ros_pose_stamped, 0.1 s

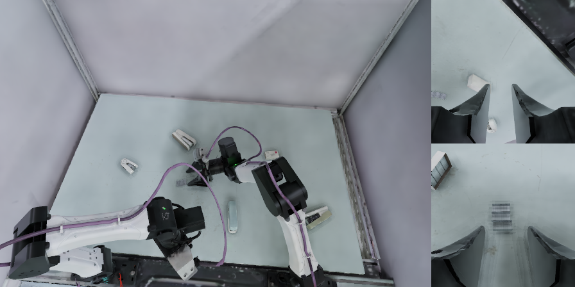R 340 83 33, -22 95 -21, 97 23 1, 49. L 97 113 113, -6 -1 -100, -69 72 3, 24. Camera -84 -28 938, 54 2 -84, 7 -100 2
right_pose: {position: {x: 0.3401, y: 0.0827, z: 0.0330}, orientation: {x: -0.480, y: -0.613, z: -0.392, w: 0.489}}
right_gripper: {position: 0.0494}
left_pose: {position: {x: 0.0974, y: 0.1130, z: 0.1129}, orientation: {x: 0.374, y: -0.927, z: -0.005, w: 0.030}}
left_gripper: {position: 0.0237}

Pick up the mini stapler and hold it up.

right_pose: {position: {x: 0.3401, y: 0.0827, z: 0.0330}, orientation: {x: -0.481, y: -0.613, z: -0.392, w: 0.489}}
right_gripper: {position: 0.0497}
left_pose: {position: {x: 0.1113, y: 0.1341, z: 0.1110}, orientation: {x: 0.500, y: -0.866, z: 0.013, w: -0.003}}
left_gripper: {position: 0.0238}
